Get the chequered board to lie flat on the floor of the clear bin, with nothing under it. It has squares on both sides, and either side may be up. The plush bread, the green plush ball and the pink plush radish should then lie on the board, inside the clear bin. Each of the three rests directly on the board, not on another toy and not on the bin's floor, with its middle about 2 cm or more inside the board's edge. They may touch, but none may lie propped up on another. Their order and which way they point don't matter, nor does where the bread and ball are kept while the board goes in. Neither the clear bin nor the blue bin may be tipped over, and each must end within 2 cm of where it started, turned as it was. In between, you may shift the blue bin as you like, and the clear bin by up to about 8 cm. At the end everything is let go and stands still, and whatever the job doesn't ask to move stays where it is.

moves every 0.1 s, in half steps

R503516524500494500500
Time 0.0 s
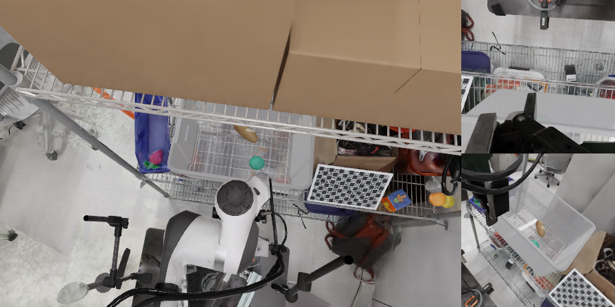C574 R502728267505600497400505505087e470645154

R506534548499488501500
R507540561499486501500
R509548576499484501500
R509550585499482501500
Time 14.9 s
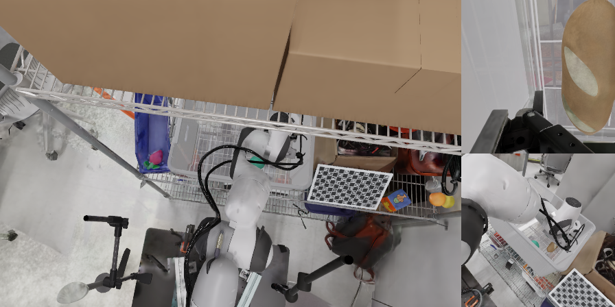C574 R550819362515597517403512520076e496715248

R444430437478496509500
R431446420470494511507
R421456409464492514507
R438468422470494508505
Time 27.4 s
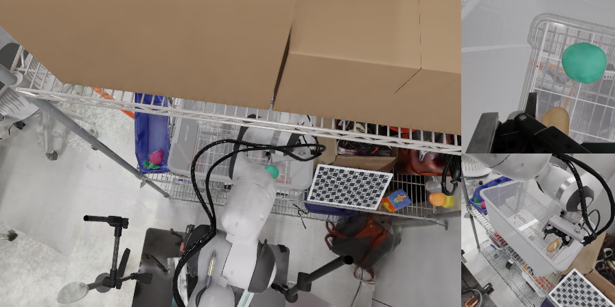C574 R544789330505597478401502486085e495688240

R534388493499446511490
R543398488499446511485
R547404487501446513493
R555414483501446513487
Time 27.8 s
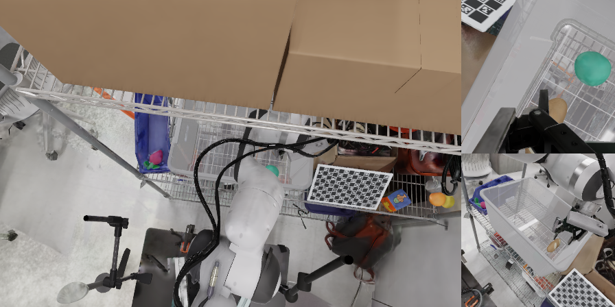C574 R552774330507598481409499460067e497683237

R559422482499446511493
R566436481499446511488
R571448480499446511493
R575464479501444513487
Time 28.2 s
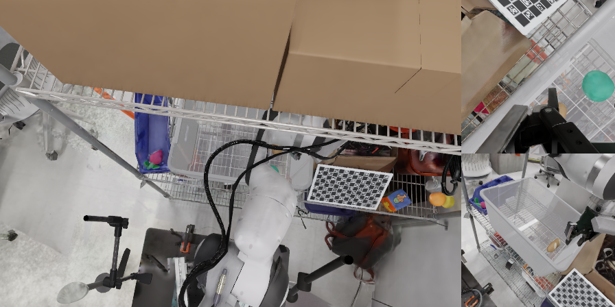C574 R563766327509598484423497436053e501680233

R579476477501444513493
R578492479501446513490
R577506482501446513495
R569526490502448511495
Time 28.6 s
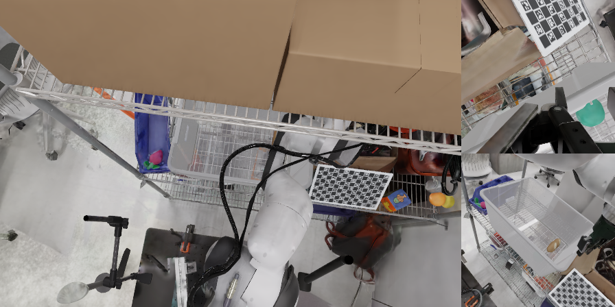C574 R575764322508599486444493418041e507681231

R562544498502450511500
R551562506505452512500
R541566509505456512500
R533564510504462510500
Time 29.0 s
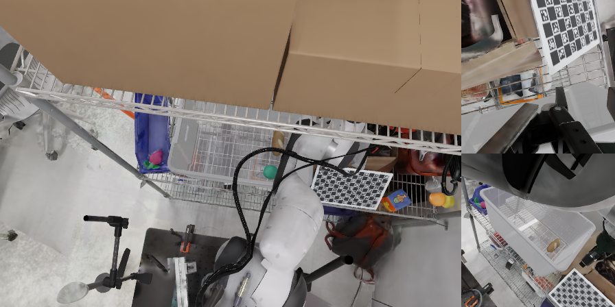C574 R582772320506599488465491407041e512684230

R523544511504474507500
R518534514504478504500
R515528514504482504500
R512524513504484504500
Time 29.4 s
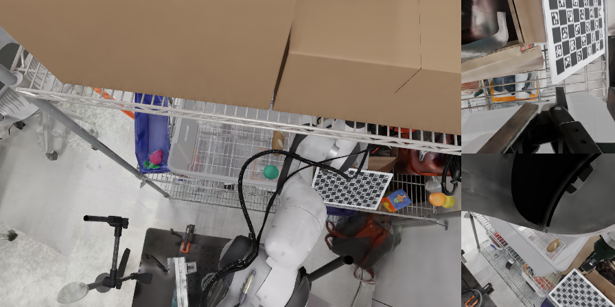C574 R584777320505599488475490404041e514687231

R514524512504486504500
R514524512504488504500
R514522512504488504500
R514522512504490504500
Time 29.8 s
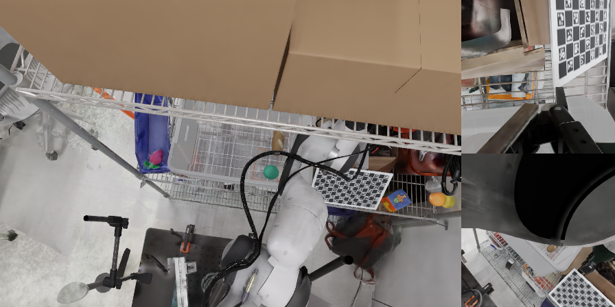C574 R585781320505599489482490402041e515689231

R512522511504490504500
R512516511504492504500
R509510510504494504500
R508504512504496504500
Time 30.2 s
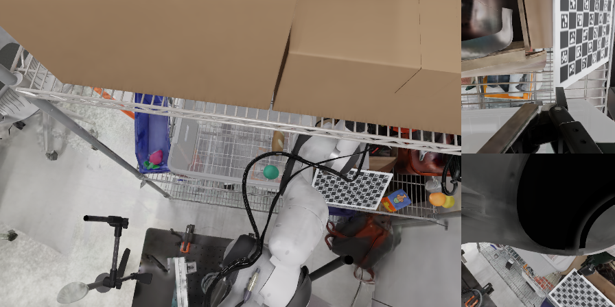C574 R586783320504599489485490402041e516690231

R508502512
R508502512
R507502510
R504504507
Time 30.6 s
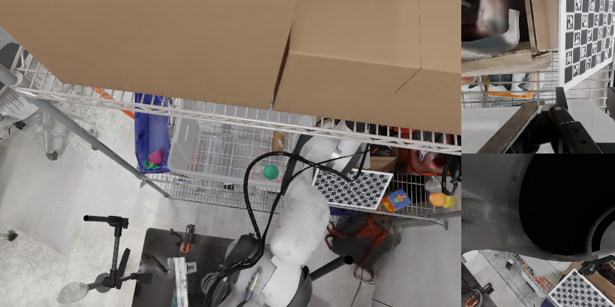C574 R586783321503599490486491401041e516691231

R503504503
hold
hold
R496496498
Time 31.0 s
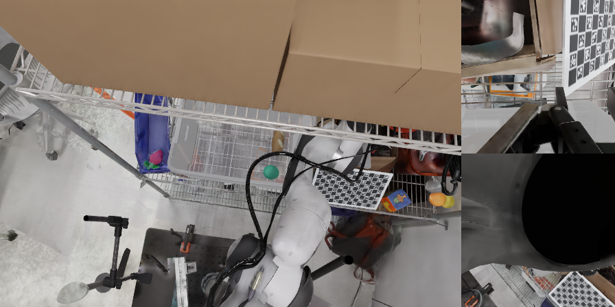C574 R587784322502600491486492401041e517693231

R496496498
R497496497
hold
hold
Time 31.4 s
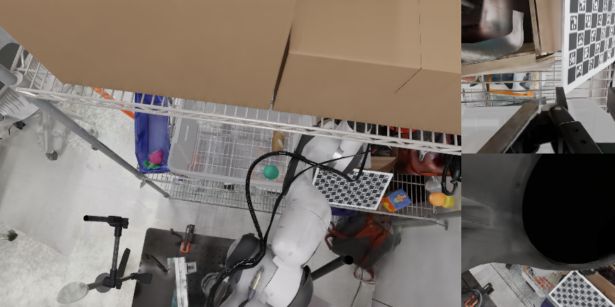C574 R587784322502600491486491401041e518693231

hold
R499526499
R497552497
R499568499
R500576500503502500500
R503568503
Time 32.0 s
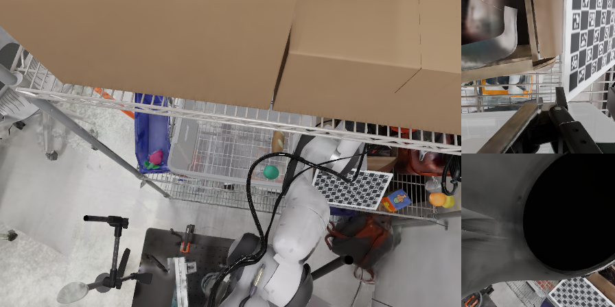C574 R586792321501599489487490401041e518696232

R504558504
R504544504
R504536504
R504530504
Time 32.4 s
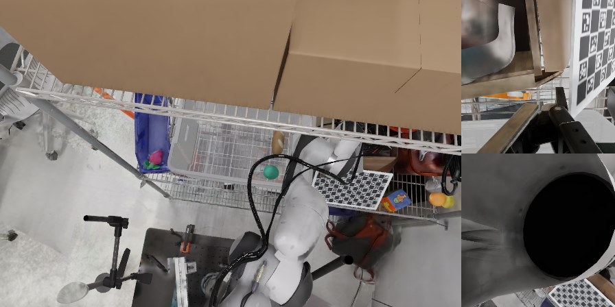C574 R586799321500599489487490401041e519699233

R504526504
R502514493
R501504483
R505488466502502496492
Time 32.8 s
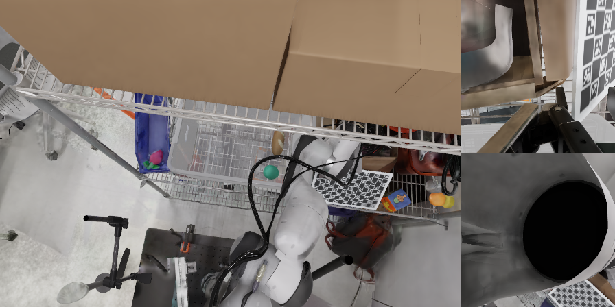C574 R586801321501599490487490401040e519700233

R505474452499502493492
R516460440498500486488
R525454429497500479495
R543456419495500470490
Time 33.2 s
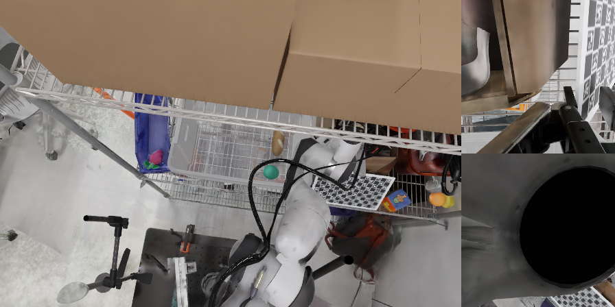C574 R591797316507599489488490401027e519694231

R547462415493500466495
R535474428496502471494
R525480435497504473495
R517482441498504477500
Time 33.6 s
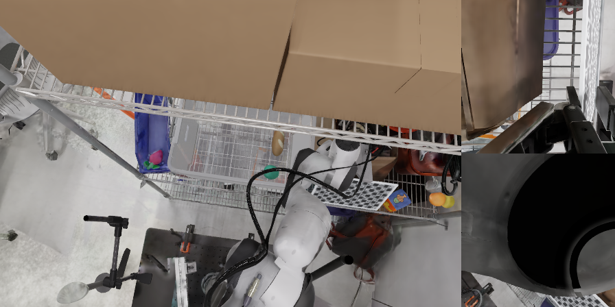C574 R598794308521597486489488401020e516687228

R517482444498504477500
R514482450500504482500
R505484461501504486500
R503486465502504487500
